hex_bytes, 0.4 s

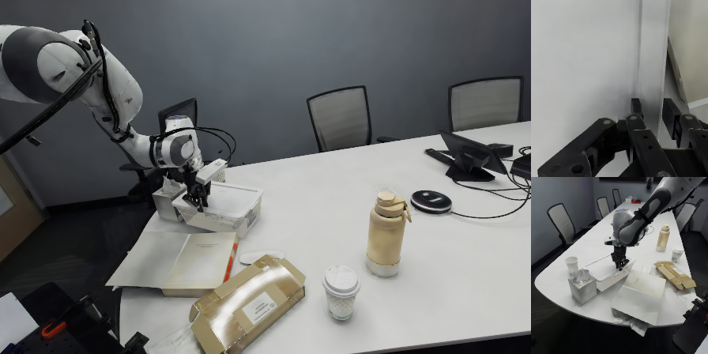R -301 528 807, 0 100 2, -43 1 -90, 25. Camera 653, -6 47 88, 99 12 0

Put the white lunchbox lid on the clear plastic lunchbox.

8027FF802800800800FF3
